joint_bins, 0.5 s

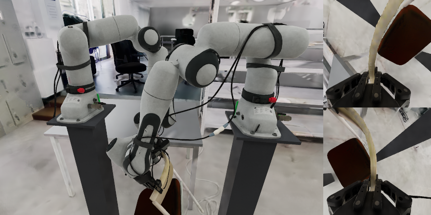R joints 118 87 -9 -76 19 128 121, -149 3 742, 14 -54 -83, -42 -79 45, 17. L joints -56 78 -12 -112 153 140 -69, 118 19 743, 30 -31 -90, -55 71 -43, 18. Camera -756 -96 1476, 90 13 -42, 14 -99 0

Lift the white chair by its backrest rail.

127 130 128 131 128 127 128 1 129 130 129 132 130 130 128 1
